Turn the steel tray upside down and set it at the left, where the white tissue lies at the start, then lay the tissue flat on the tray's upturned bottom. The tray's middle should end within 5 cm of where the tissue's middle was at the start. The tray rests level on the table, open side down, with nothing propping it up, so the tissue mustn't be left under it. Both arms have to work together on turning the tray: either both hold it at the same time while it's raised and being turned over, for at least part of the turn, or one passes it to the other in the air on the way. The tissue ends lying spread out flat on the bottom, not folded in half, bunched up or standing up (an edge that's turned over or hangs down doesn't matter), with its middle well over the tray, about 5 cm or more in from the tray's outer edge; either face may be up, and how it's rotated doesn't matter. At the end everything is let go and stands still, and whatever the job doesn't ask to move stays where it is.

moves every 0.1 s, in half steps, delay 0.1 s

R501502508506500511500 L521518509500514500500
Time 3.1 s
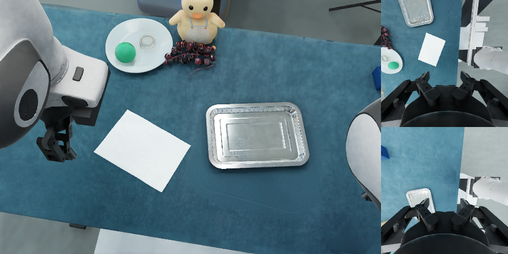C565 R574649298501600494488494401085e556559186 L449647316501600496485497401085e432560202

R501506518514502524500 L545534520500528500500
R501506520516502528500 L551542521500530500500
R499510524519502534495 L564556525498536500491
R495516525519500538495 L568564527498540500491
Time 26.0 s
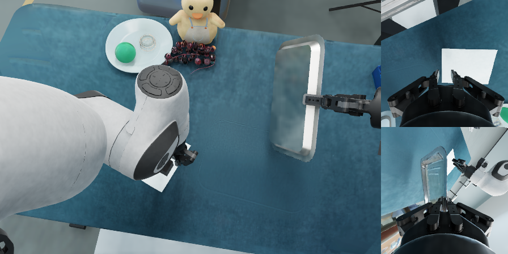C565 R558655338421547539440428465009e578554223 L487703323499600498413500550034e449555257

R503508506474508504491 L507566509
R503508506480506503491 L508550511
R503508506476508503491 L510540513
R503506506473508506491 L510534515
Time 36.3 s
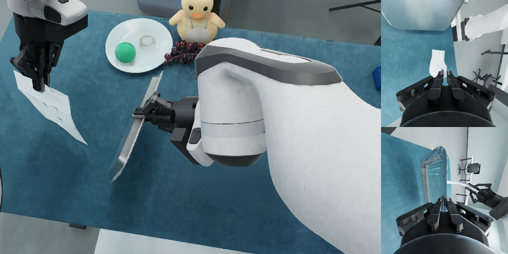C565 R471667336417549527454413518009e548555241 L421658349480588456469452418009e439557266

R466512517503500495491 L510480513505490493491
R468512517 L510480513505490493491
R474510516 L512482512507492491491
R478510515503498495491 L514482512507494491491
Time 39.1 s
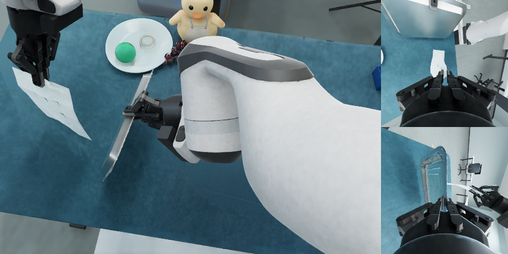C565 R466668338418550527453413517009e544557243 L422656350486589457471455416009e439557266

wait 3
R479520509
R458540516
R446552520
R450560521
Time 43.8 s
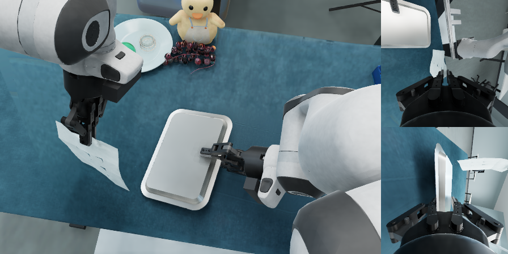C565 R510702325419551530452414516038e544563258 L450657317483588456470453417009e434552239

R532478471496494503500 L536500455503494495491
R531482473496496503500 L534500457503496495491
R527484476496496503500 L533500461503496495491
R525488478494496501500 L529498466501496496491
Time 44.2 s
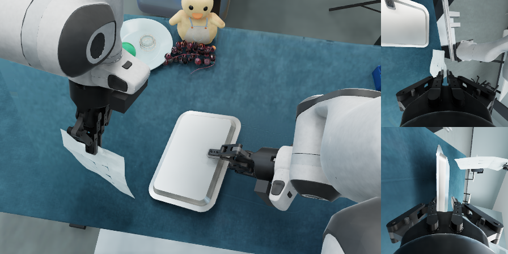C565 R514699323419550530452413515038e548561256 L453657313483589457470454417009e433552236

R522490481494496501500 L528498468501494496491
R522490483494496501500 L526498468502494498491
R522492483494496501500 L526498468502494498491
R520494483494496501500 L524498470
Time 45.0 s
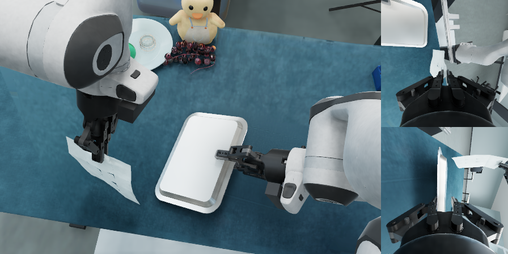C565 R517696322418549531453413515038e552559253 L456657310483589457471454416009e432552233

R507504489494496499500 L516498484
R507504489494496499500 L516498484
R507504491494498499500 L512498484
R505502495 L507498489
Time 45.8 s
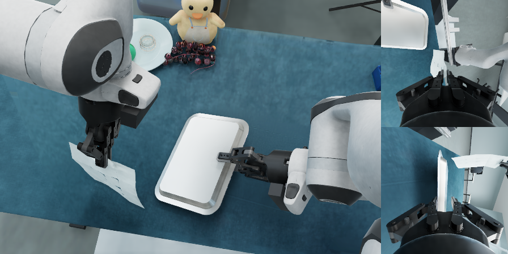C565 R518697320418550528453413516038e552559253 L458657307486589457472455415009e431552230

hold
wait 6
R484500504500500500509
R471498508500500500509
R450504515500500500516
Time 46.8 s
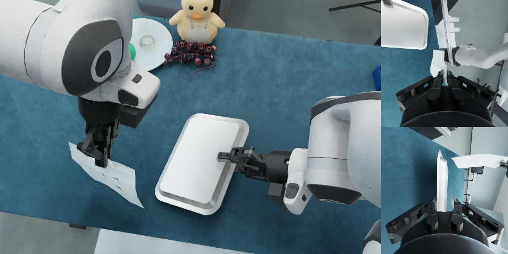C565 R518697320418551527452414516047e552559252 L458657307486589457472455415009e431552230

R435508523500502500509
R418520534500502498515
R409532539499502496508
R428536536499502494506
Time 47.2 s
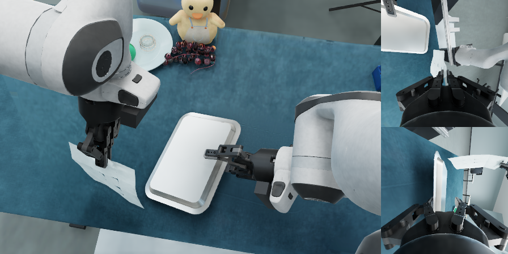C565 R508696321418550527453413516064e549559252 L458657307486589457472455415009e431552231

R428550536497502490500
R429558540496502484500
R443552536496502486500
R433552538494502483500
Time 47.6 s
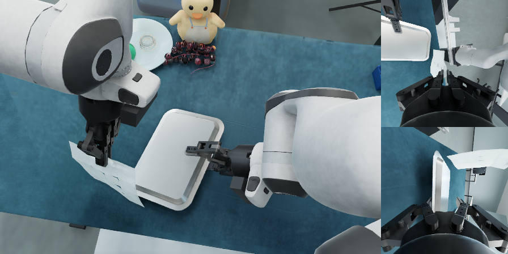C565 R498700324420555526448416517064e543562254 L458657308486589457472455415009e431552231

R427552539493504477500
R421548541492504471500
R413544541492502469500
R418538538490502471500
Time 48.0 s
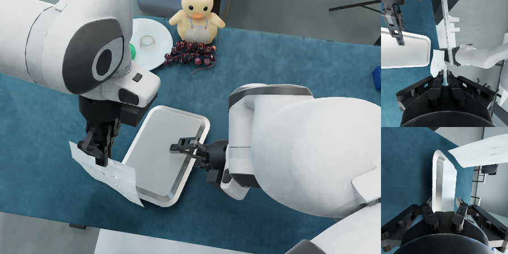C565 R489704327428565523438424520064e536564255 L458657308486589457472455415009e431552231

R430536534490502471500
R450534529492502475500
R463532525493500479500
R484530516496500486500
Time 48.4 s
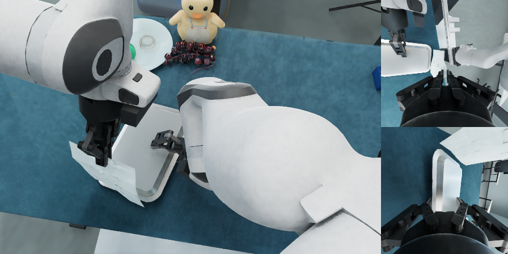C565 R481706330437574521430433524064e530566254 L458657308486589457472455415009e431552231

R499528510497500492500
R515526504
R524522499
R530520496
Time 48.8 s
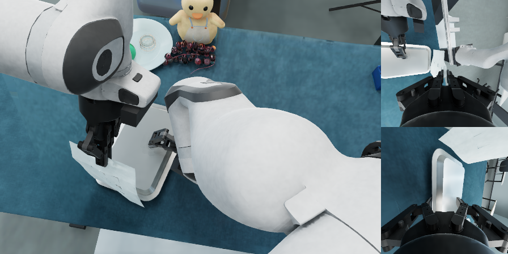C565 R481707331439576521428435525064e529567254 L458657308486589457472455415009e431552231

R533518493
R531514492
R523510491
R519506491
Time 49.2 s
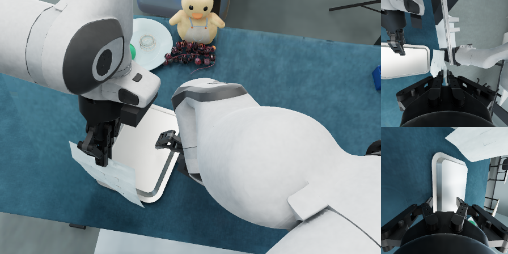C565 R485709330440577521427437527064e529567255 L458657308486589457472455415009e431552231

R519504489
R520504487
R520504487
R514504488
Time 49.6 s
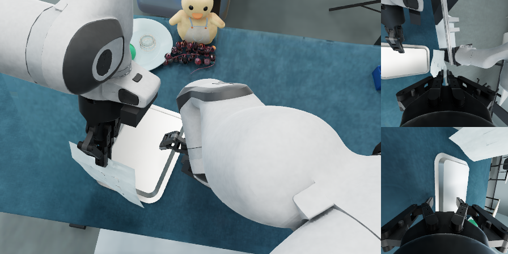C565 R488709330441578522427437527064e530566255 L458657307485589457472455415009e431552231

R509504491500494502500
R503502492501494504500
R501504494501494504500e509500507
R501504494
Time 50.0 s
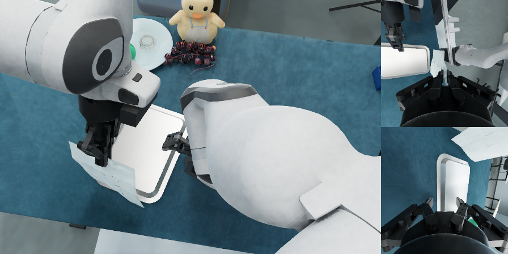C565 R489709330441578521427437526064e531566255 L458657308486589457472455415009e431552231

R501504494
R499504494
R497504494
R495502495
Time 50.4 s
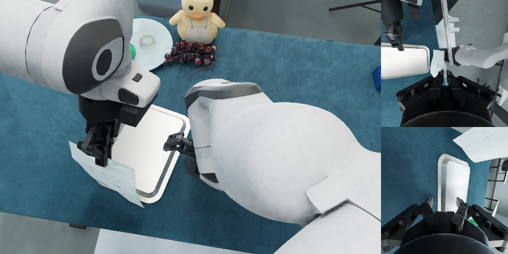C565 R489709329439577521427436525064e532566255 L458657308486589457472455415009e431552231

R495502497
hold
hold
hold
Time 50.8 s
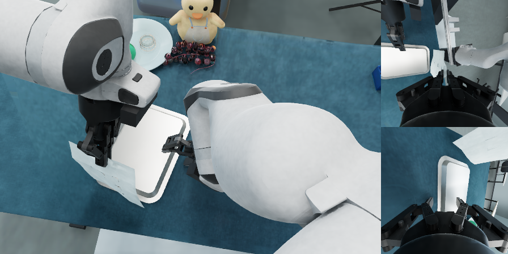C565 R489709328439577520427436525064e532566255 L458657308486589457472455415009e431552231

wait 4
R527492492
R554482482503502504500
R570476478
R583464472504500512500
R586456468505500518500
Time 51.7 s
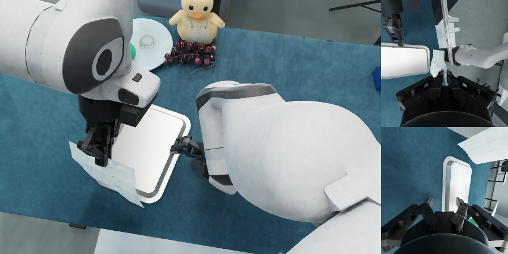C565 R497708327439576521428435524064e536564254 L458657308486589457472455415009e431552231

R580456468507500519500
R582454466507500523500 L506516517502504500491
R580452462510500525500 L511530537502506498491
R574454465510500525500 L517540548504506497491
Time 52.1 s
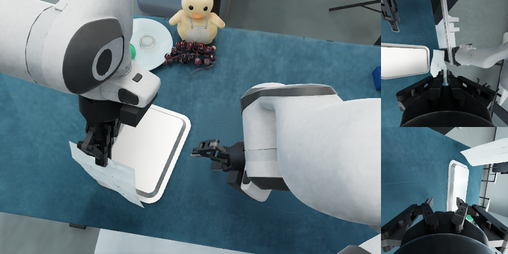C565 R509703323431569523435428522064e546560252 L458657308486589457471455416009e432552233

R576454465510502529500 L521550562506506499491
R578452467510502531500 L526554569508504499491
R572456470510502529500 L526552567508504499491
R552470479507502519500 L528554573512504496491
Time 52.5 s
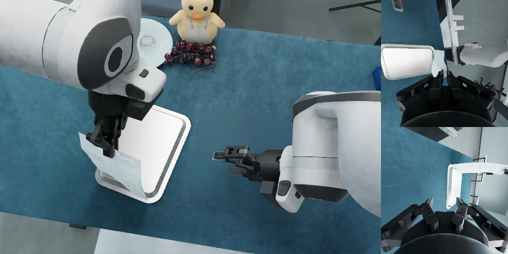C565 R521697318422557526446418519064e554557249 L461663316485591460468458415009e435552239

R527480488503500510500 L533558578513502494491
R505490495 L529548565511502494491
R496494499 L530552567513500494491
L532558570517500494491
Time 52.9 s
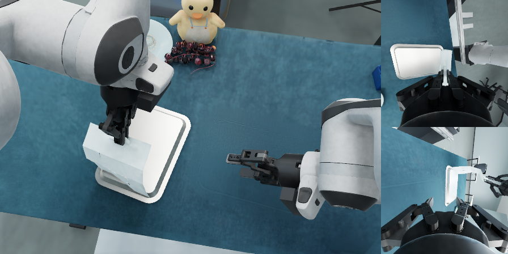C565 R524695317420553527449415517064e558557248 L464670325487593465466463413009e439552247

L528548559515500494491
L529554561515500494491
L531560564517500492491
L528552557515500494491
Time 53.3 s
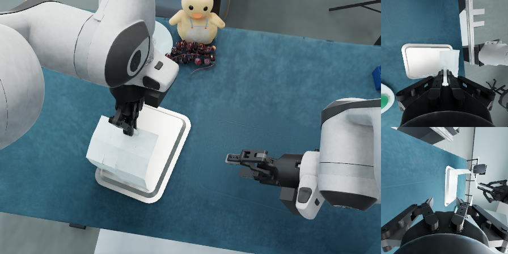C565 R524695317420553527449415517064e558557248 L467677333489596473465471411009e442553253

L528560559517500494491
L531566562519500491491
L528554553517500492491
L528562553517500492491
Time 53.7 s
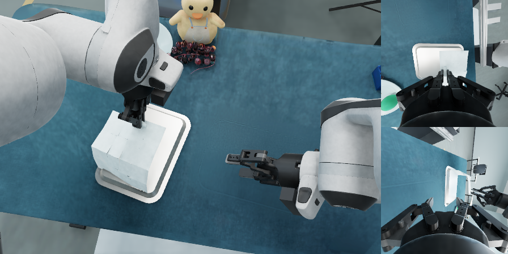C565 R524695317420554527449416517064e558557247 L470685341493598481464479409009e445555259

L528568557519498491491
L525558549517498494491
L523566549517500494491
L526572553519500493491
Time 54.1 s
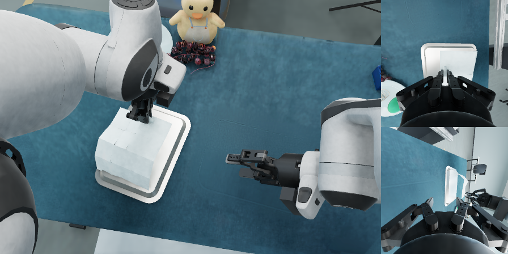C565 R524695317420554527449416517064e558556247 L472693347495599488464487407009e448558265

L523560545517500494491
L523570545515500494491
L523576547517500494491
L518562544513500494491
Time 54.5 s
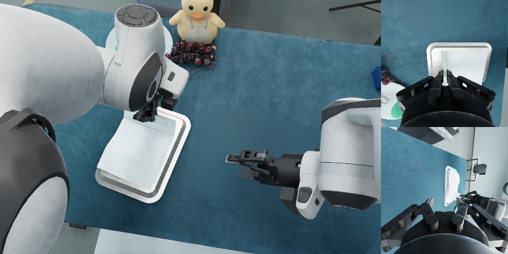C565 R524695317420553527449416517064e558556247 L475702353498600496464496407009e451561272

L515552534509500495491
L512540527506500497491
L509528523506500497491
L509520521
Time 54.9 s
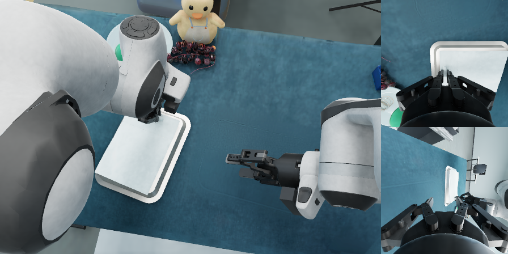C565 R524695317420553527449416517064e558556247 L476709356499600498464498407009e453564278

L508512517506500497521
L508508513506498497521
L508504511506498497521
L506504511504500497512
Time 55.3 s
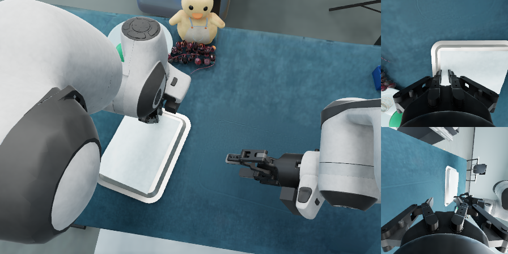C565 R524695317420553527449416517064e558556247 L476710357500600498464498407027e454565279

L505504509
L505504507
L503504506
L503504504
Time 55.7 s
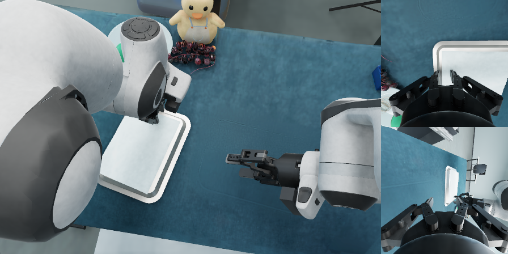C565 R524695317420553527449416517064e558556247 L477710358500600500464500407030e454565279

L500502502
hold
hold
hold
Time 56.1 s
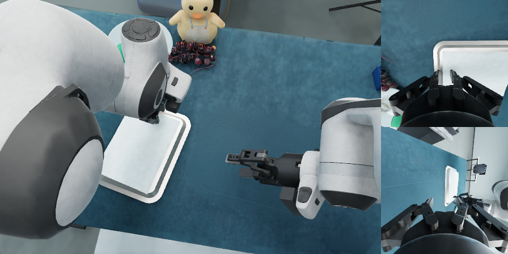C565 R524695317420553527449416517064e558556247 L477710358501600500464500407030e454565279

L497468496
L495438495
L495438495
L488416486
L481404476
L476412473
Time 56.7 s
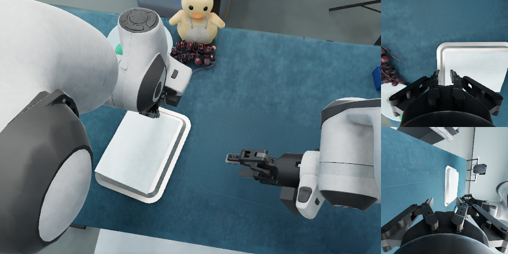C565 R524695317420553527449416517064e558556247 L478702359502600501464501407030e452563275

L469406468
L462408463
L460412459499500506500
L464432463
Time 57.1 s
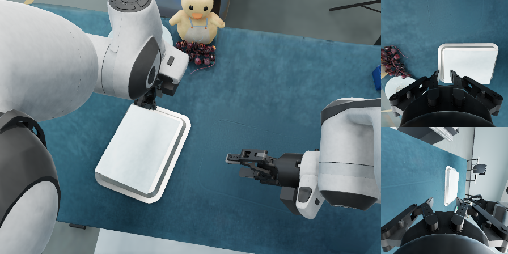C565 R524695317420553527449416517064e558556247 L476690359503600501464502407030e448558267

L468442462
L471450464497498507500
L471456466497498507500
L471460468497498507500
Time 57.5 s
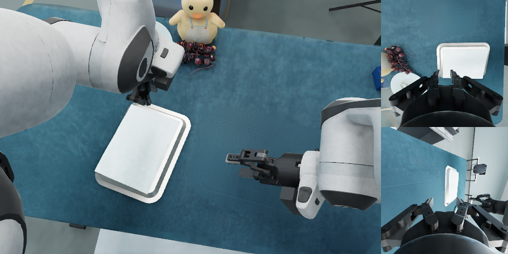C565 R524695317420553527449416517064e558556247 L474683357502600501463502407030e445556261

L473464469
L473468469
L474470471
L474472471
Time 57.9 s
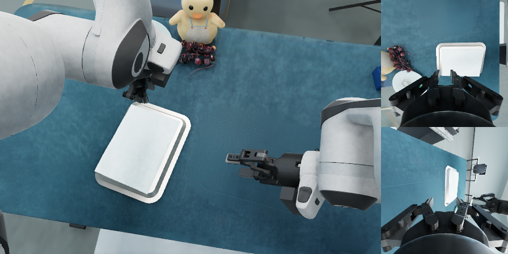C565 R524695317420553527449416517064e558556247 L473679356502600501463501407030e444555258

L474472471
L476476471
L478482473
L478486475
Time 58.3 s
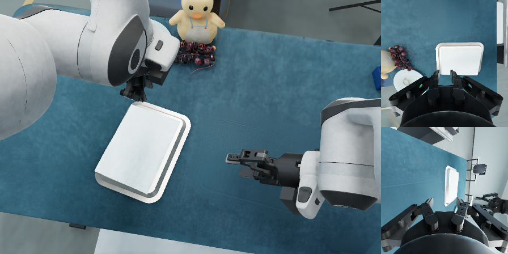C565 R524695317420553527449416517064e558556247 L472676356502600501463502407030e443554257

L480490475
L480492475
L481492476
L483492480
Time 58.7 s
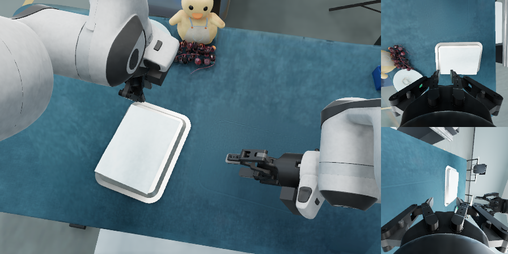C565 R524695317420553527449416517064e558556247 L471676354501600500463500407030e442554255

L492492485
L499496490
L503500495
L506502499
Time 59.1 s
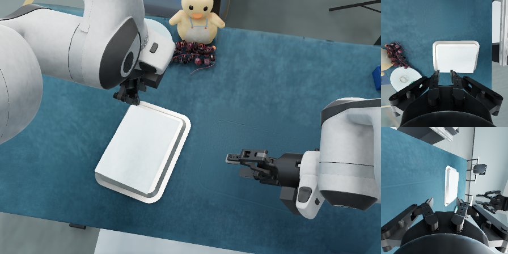C565 R524695317420553527449416517064e558556247 L469675352500600500464500407030e441553253

L505504503
L503504504
L501502504
L499502506
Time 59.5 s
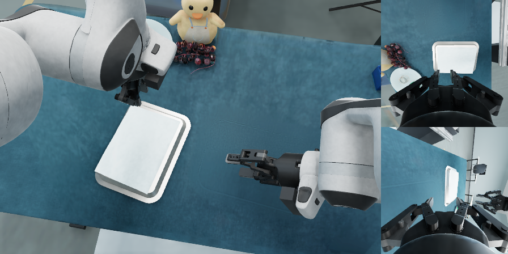C565 R524695317420554527449416517064e558556247 L470675352500600500464499407030e441553253

L499502506
L501502504
L501502504
L501502504
L501502504
L501502504
L501502504
L501502506
L501500506
L501500504
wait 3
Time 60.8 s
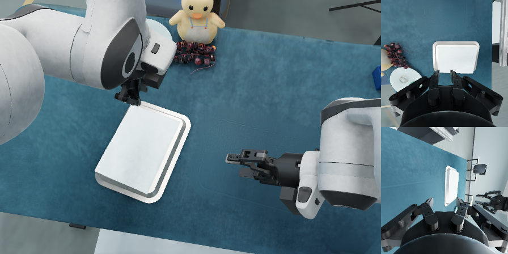C565 R524695317420554527449416517064e558556247 L470675353500600500464500407030e442553254

hold
hold
hold
hold
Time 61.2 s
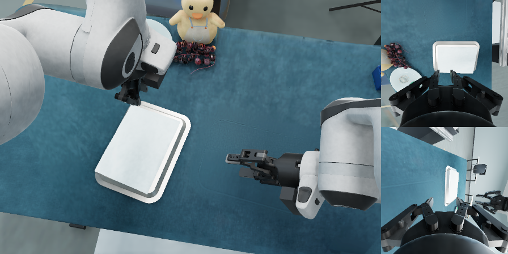C565 R524695317420554527449416517064e558556247 L470675353500600500464500407030e442553254

done
